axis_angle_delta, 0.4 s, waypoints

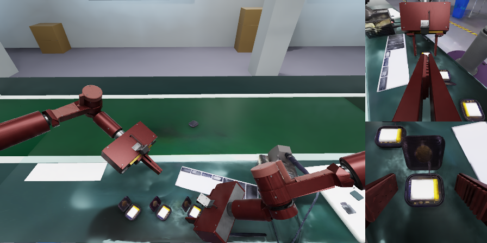R 520 -38 21, 33 55 -76, 85 -52 0, 69. L 591 86 140, -46 -76 -47, -85 52 -1, 0. Base. Camera 255 0 612, 78 1 -63, 1 -100 0

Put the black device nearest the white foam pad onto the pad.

right position: 0.0 0.0 -0.4; rotation: -0.85 -0.08 0.52 0.8; gripper: 6.9
left position: 0.0 -0.1 0.0; rotation: 0.95 0.21 -0.23 0.3
base: 0.0 -0.1 0.0
